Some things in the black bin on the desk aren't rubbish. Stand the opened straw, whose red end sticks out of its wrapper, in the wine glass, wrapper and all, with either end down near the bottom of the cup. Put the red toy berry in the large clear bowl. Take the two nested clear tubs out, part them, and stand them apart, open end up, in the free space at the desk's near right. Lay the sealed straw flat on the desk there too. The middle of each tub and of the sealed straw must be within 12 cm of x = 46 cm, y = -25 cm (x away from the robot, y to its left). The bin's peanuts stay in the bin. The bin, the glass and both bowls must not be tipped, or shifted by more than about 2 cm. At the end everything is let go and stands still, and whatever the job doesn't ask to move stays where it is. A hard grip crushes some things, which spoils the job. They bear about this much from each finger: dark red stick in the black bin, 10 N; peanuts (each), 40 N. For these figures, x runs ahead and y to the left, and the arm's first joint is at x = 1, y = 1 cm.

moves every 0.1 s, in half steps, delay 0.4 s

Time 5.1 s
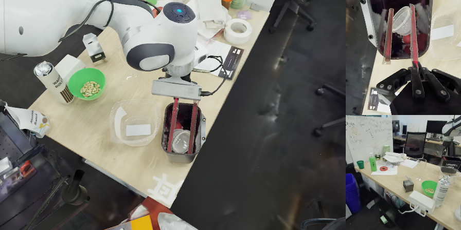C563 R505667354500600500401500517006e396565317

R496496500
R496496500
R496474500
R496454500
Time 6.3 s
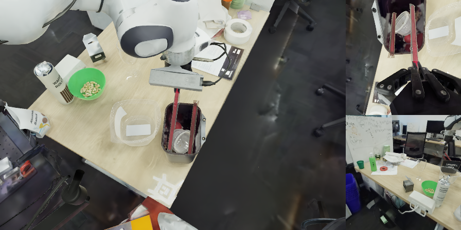C563 R506649353502600500402502518006e393559316

R505440502
R505472502
R504494500
R504502500
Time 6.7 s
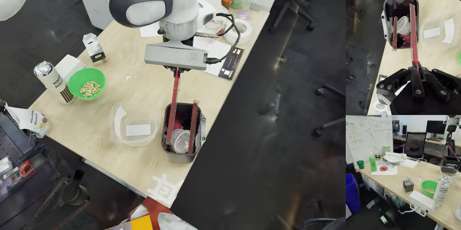C563 R505629353502600500402502518006e390555315

R504502500
R505502502
R508502503
R511500504
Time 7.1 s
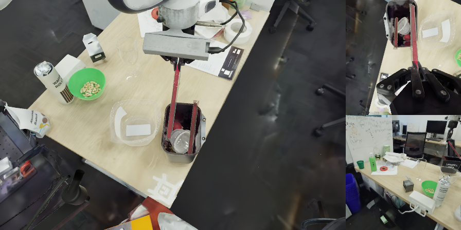C563 R505626353502600500402502518006e390555315

R511498504
R507496501
R503494501
R500496500
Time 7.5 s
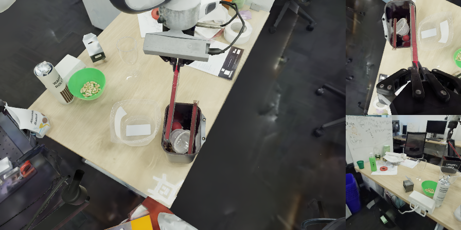C563 R505627353500600499402500518006e391556315

hold
hold
hold
hold
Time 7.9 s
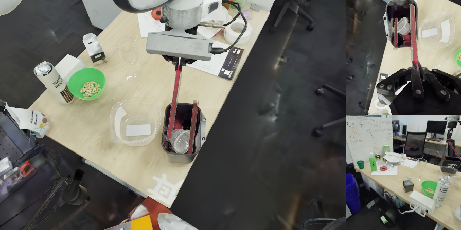C563 R506627353500600500402500518006e392558315

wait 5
R484490518504498500494
R471478538509498500494
R458464557513498499494
R447452566516500497494
R445448567515502495494
R442450569517504494494
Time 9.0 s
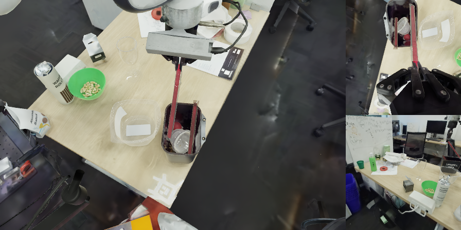C563 R506626355500600501402500518006e391557315

R438454571517504494494
R438460571517506494494
R436466571515506495494
R434470572515506495494
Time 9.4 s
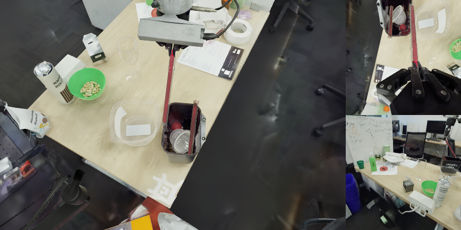C563 R500619366500600510401499515006e387552316

R434474572517506494494
R435476574517506494494
R434478572517506494494
R436480571515506495494
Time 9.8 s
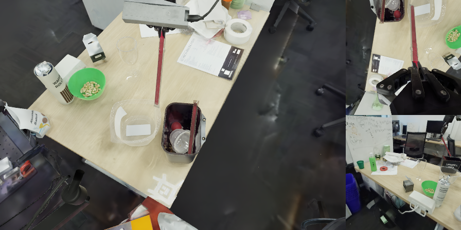C563 R492614377502598519401499515006e381546315

R436482571517506494494
R436482571517506494494
R438482571517508494494
R437480569515508495494
